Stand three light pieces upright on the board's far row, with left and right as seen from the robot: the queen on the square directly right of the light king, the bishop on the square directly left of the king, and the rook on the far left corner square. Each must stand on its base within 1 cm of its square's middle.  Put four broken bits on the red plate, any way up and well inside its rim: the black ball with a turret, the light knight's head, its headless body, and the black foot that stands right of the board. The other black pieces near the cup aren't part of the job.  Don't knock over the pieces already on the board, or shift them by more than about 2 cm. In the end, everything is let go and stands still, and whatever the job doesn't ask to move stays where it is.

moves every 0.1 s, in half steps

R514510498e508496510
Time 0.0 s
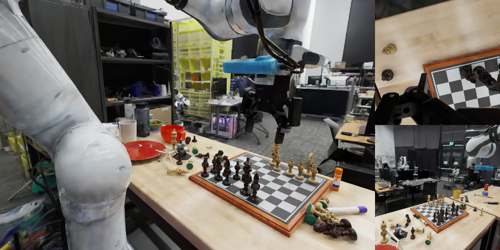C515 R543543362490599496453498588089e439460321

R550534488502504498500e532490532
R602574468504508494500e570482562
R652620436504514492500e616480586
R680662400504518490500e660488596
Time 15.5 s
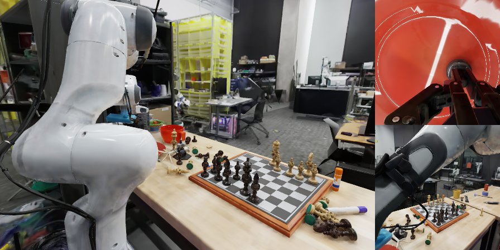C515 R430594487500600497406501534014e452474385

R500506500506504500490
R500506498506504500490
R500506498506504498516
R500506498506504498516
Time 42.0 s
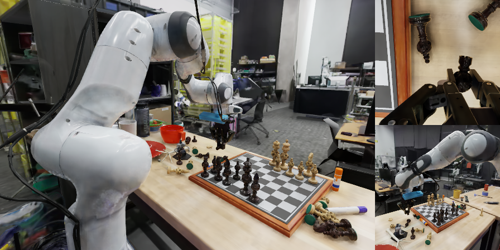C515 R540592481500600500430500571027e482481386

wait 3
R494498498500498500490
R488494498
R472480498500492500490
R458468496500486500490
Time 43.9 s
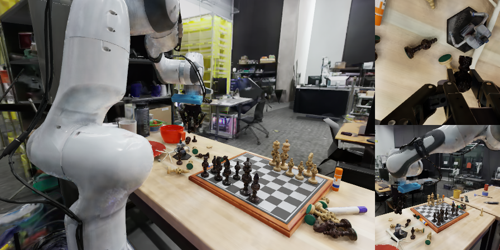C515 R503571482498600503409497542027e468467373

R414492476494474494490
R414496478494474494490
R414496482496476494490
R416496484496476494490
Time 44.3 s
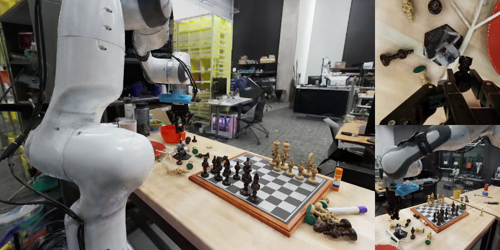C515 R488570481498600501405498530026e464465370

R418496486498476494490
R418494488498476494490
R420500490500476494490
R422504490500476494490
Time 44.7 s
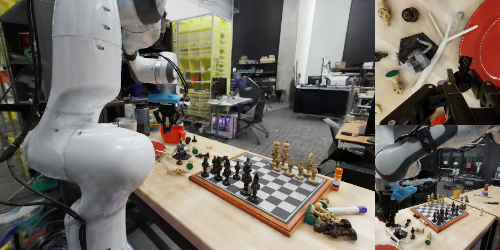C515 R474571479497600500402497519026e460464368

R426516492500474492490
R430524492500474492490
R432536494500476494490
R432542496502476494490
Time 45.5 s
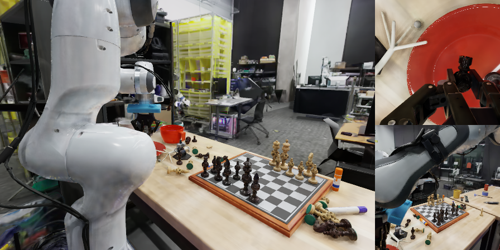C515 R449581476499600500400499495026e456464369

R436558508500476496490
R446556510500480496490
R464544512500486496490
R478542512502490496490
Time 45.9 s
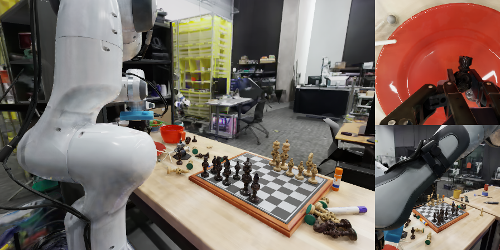C515 R441588476499600500401499486026e455466372

R488540512502492496490
R492538512502494496490
R494532512500494496490
R496528512500496496490
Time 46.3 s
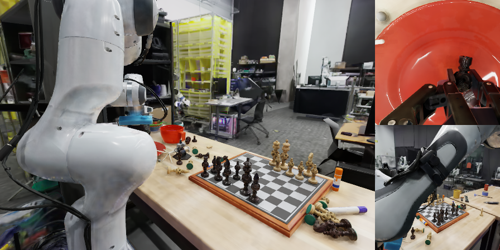C515 R439593476499600500401499483026e455467374

R500526512
R502526512
R502526512
R502522512
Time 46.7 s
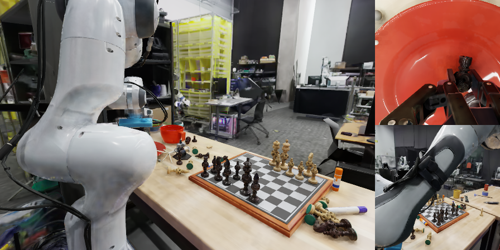C515 R438596476498600500402498482026e455468376

R504518512
R504516512
R504512512
R504510512
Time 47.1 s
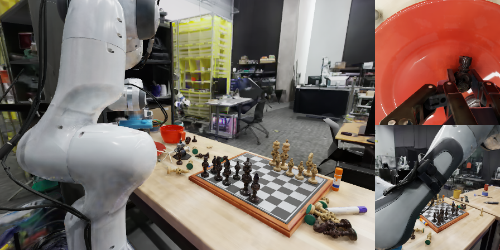C515 R438597476498600500402498482026e456468377

R504508512
R504508512
R504506510
R502504510
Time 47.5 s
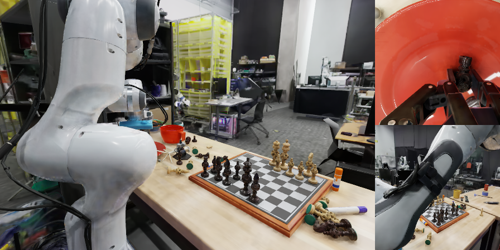C515 R439598476500600500402500481026e456469378

R502500510
R500498508
R500498506
hold
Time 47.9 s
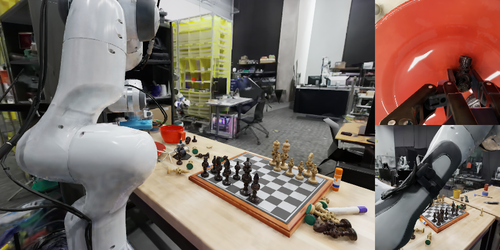C515 R439598478500600501402500482026e455469378

hold
hold
hold
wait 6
R500498498498500500514
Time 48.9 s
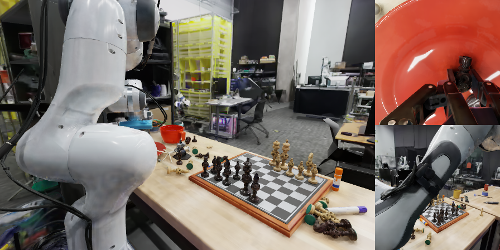C515 R439599478500600500402500482026e455469379

R500498498500500500511
R500498500500500500511
hold
R500486500
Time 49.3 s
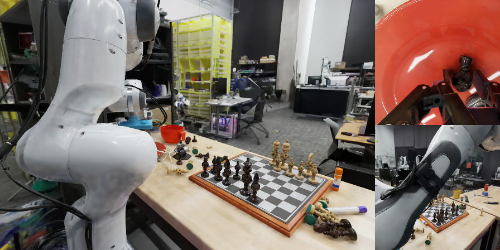C515 R439598477500600500402500482038e455469379

R502476500
R508456508500498500500
R514440512500496500500
R528430526500492500500
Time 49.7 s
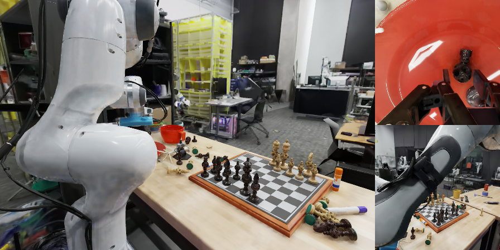C515 R440594479501600500402501482038e455469378

R540430538500488502500
R552438550500486502500
R558448556500484504500
R558456562500484504500
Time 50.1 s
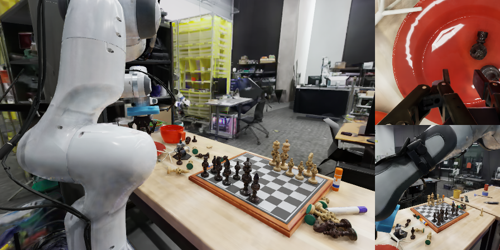C515 R447583486503600501403503478038e457469377

R556464566500482506500
R556472566498482506500
R560478566498482506500
R568488558498482506500
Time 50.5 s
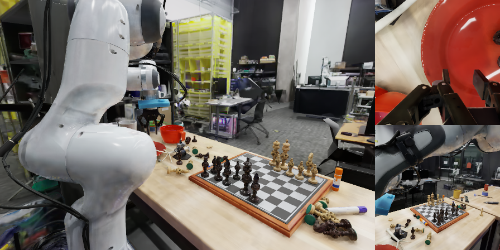C515 R455578493503600501404503472038e459470380

R576496552498480506500
R582502544500480506500
R586506540500480506500
R588508536500482504500
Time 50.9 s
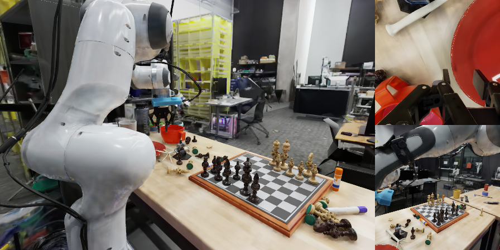C515 R469577499502600500406502465038e463474384

R588506534500482504500
R588510530500480504500
R588514526500480504500
R586524514500480504500
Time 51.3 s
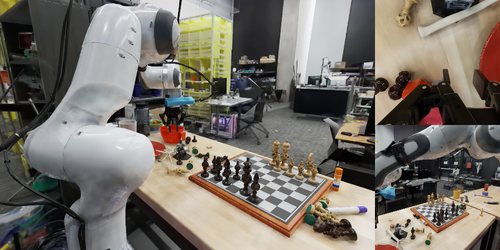C515 R482577502502600500409502458038e468477387

R584532504500480504500
R582540492500480504500
R580542486502480504500
R556532494502484504500
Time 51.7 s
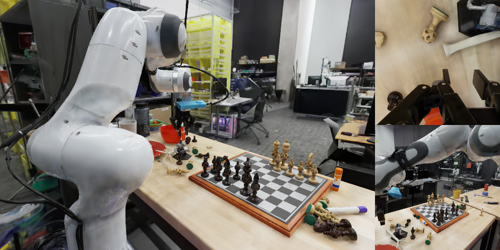C515 R495582499502600498412500452038e472479388

R550532494504486504500
R544530496506486502500
R544530496508486502500
R534526498508488502500
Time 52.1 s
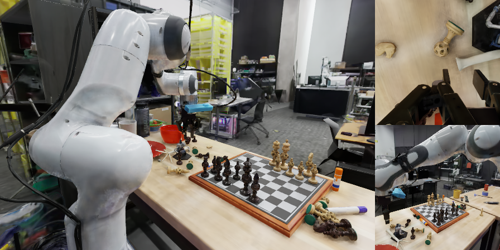C515 R501585497501600497414500449038e474480389

R530526496506490502500
R526524496506490502500
R524522498506490502500
R524520498508490502500
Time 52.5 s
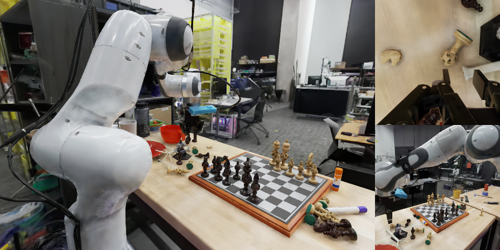C515 R505587496501600497415499447038e476481389

R522520498508492502500
R518518500508492502500
R518518498508492502500
R518518500506492502500
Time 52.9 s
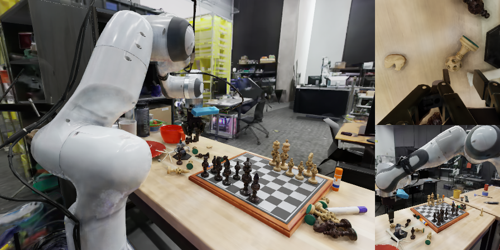C515 R507588495501600497416499446038e477481389

R516516500506492502500
R512514502506494502500
R508512504508494502500
R504510504508494502500
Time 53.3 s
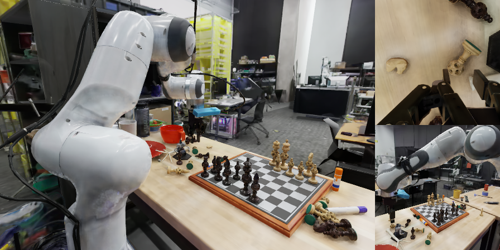C515 R509589495501600497417499445038e477481389

R504510504508494502500
R504510504506494502500
R502510502506496502500
R498506502
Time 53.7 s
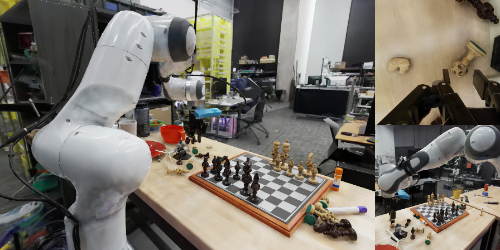C515 R510590495501600499418501443038e478481388

R496502500
R494498500
R494496500
R494494500
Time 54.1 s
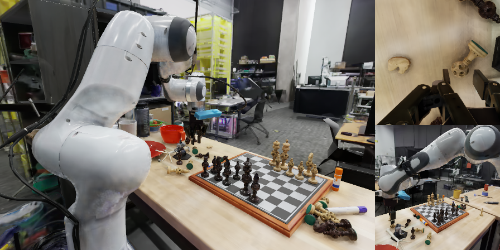C515 R510591495501600500418501443038e478481388

R496494500
R498494498
R500496498
R500496496
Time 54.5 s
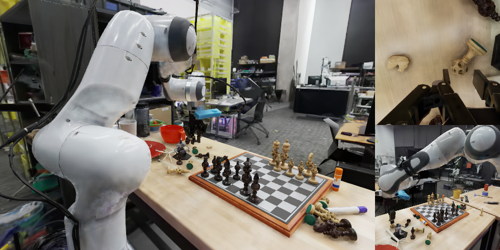C515 R509590496500600501418501443038e478481388

hold
hold
hold
hold
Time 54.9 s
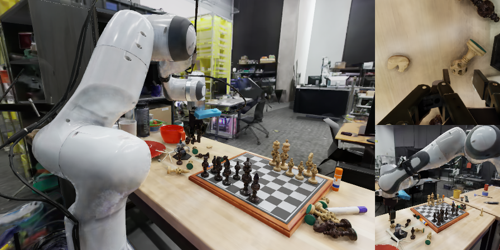C515 R509590495500600501418501443038e478481388

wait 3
R500508498
R500518498
R500534496
R500548498
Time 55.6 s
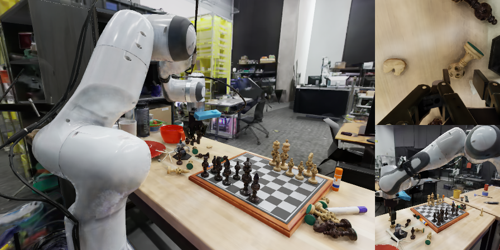C515 R509592494500600500418500443038e478481388

R502554504
R504556508
R506546512
R508536512
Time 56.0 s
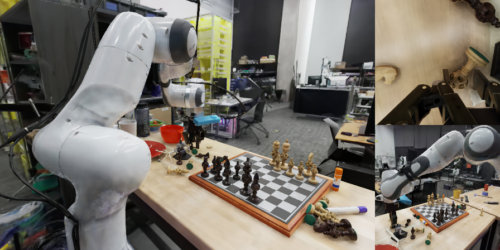C515 R508598493499600499418499443038e479482389

R510524512
R510516512
R510512512
R510512512
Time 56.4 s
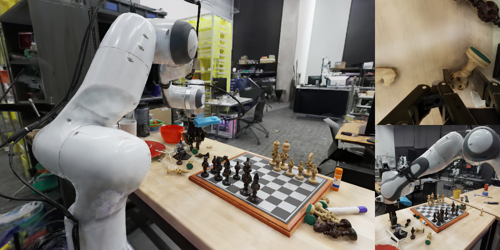C515 R508599493499600500418499443038e479483389

R510512510500500496462
R508512508500500498462
R508508508500500498466
R506504508500500498474
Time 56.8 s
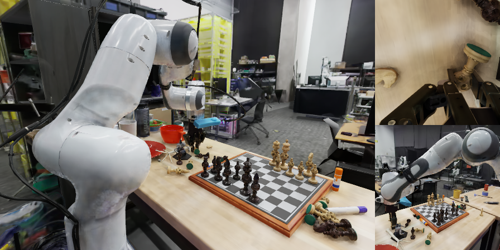C515 R508600494499600500418499443026e479483390

R506498508500500498474
R504492506500500498474
R502472504
R498454502
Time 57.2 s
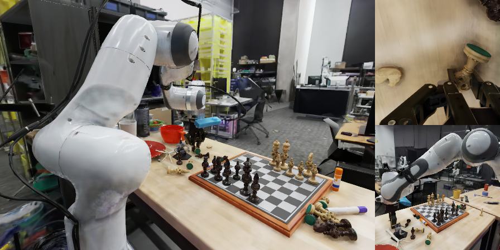C515 R509600495500600501418500442026e479484390

R498444500
R494440492
R490452486
R488464482494500502490
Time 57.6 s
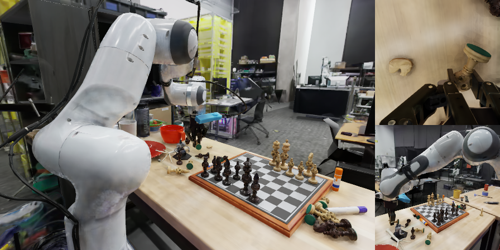C515 R511595497501600503418503443026e479483389

R486474482494500502490
R486480482494500502490
R486482484494500502490
R486482484494500502490
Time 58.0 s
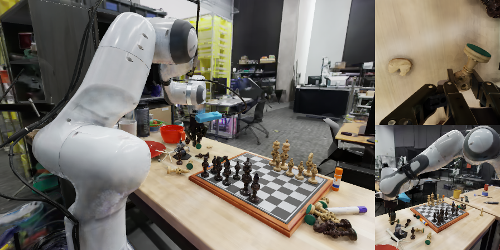C515 R510594496501600502418502442026e479482389

R488482486
R492486490
R494492494
R496498496
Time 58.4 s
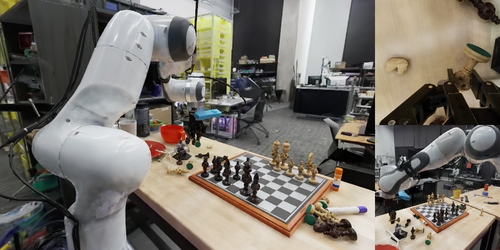C515 R510591495501600500418501442026e478481388

R496504498
R496506498
R496506498
R496506498
R498504500
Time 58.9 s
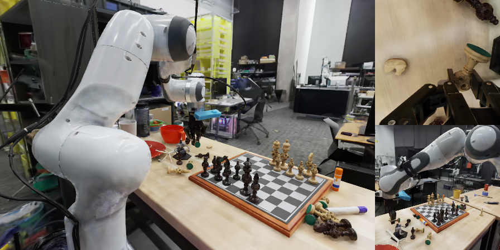C515 R509592494500600500418500443026e478481388

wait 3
R496496506
R492494510
R476482518502502500490
R464472526
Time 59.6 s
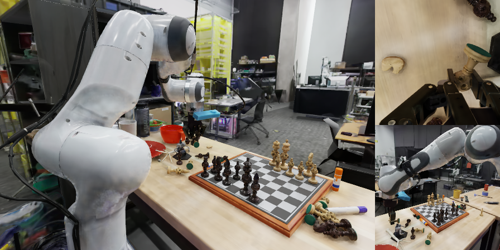C515 R508592495500600500418500443026e478481388

R450460538500504500490
R442450544
R438444546498504500490
R438444548
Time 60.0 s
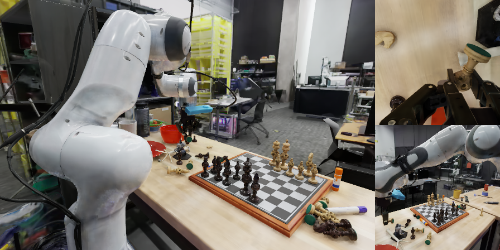C515 R498585501500600501417500444026e474480389

R438444548498506500490
R440446548498506500490
R440450546498506500490
R440456546
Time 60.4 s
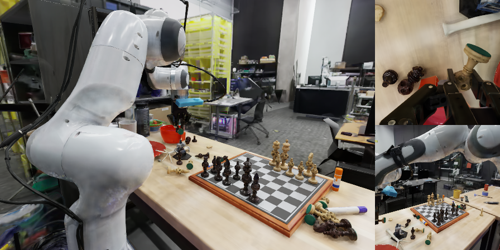C515 R487577506500600501416500446026e470480390

R434468540498504500490
R430480536498506500490
R424492528496506498490
R422500522496506498490
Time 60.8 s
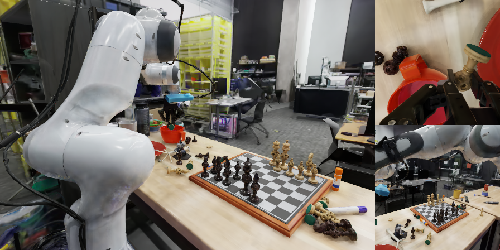C515 R475573509499600501414500448026e467481391

R420504520
R420504518
R422504516498504498490
R424504514498504496490
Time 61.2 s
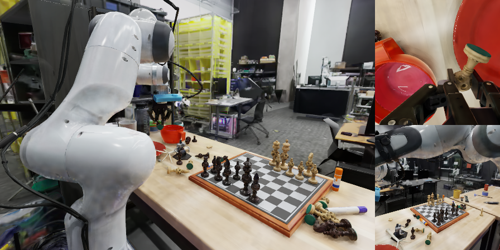C515 R461573510498600501413499450026e463481392

R432512506498506496490
R440520498498504496490
R454538482498504494490
R466552470498504494490
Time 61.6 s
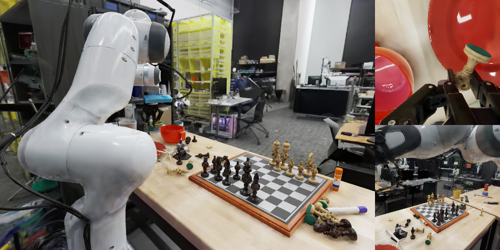C515 R450576509498600499412497452026e460481393

R474562458500504494490
R478566450502504494490
R482564448504504494490
R484560446504502494490
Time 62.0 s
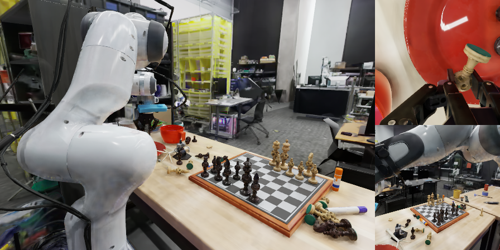C515 R445587503497600498411497454026e459480392

R490558456504502494490
R496556466504500494490
R502548480504500494490
R506542492504500494490
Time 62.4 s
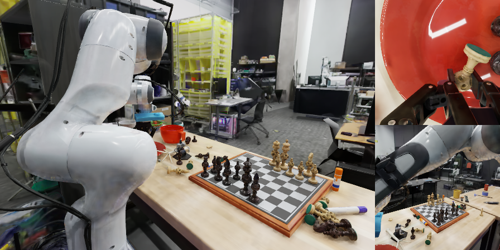C515 R442595497497600498411497455026e458479391

R508530500504500494490
R508522506504498494490
R510514510504498494490
R510510512504498494490
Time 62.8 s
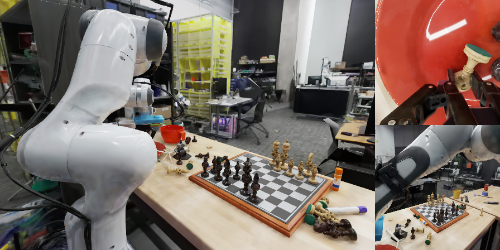C515 R442598496498600498410497456026e458479391

R510508512504498494490
R508508512504498494490
R508508512504498494514
R506508510504500496511
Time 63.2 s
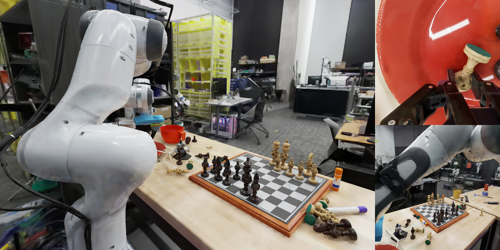C515 R443598497499600499411499455026e458479391

R504508506502500498511
R504504504
R502488502
R502474502
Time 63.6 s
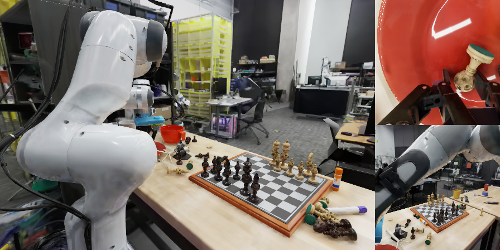C515 R443599497500600500411500455037e458480392

R508440502500504500505
R514406502500508500505
R530376500498520500505
R544360496496530502500
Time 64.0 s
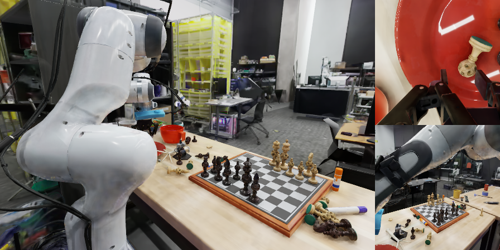C515 R446589500502600502408502460043e458477389

R554354494496538504500
R560358494494542504500
R558366492494542506500
R554376494494542506500
